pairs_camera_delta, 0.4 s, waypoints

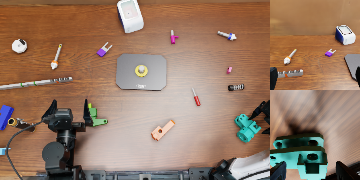R 451 128 837, -28 51 81, 62 74 -25, 62. L -209 43 741, -1 -92 40, 100 -1 1, 98. Camera 896, 0 -31 -95

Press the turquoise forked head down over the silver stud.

R: position x=-3 y=+5 z=+6 rotation rx=-0.3 ry=-0.5 rz=-1.5 | L: position x=+0 y=+0 z=+0 rotation rx=+0.1 ry=+0.0 rz=+0.0
